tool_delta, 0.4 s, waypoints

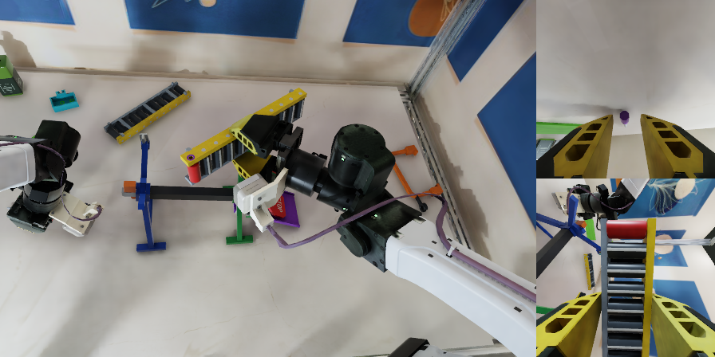R 4 421 329, -88 9 46, -7 -100 7, 54. L -380 683 317, -44 90 6, -19 -3 -98, 32. Camera 699, 10 84 54, 99 -12 0

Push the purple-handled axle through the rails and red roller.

R500500500500500500488 L496496504503500498501
